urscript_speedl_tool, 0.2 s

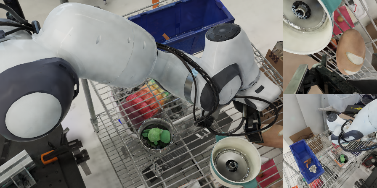R 310 835 413, 43 88 -19, 19 12 97, 79. Camera 904, 0 85 53, 100 0 0

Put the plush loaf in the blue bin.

speedl(in_tool([0.001, -0.001, 0.042, 0.01, -0.02, 0.02]), a=5)
rq_move(28)
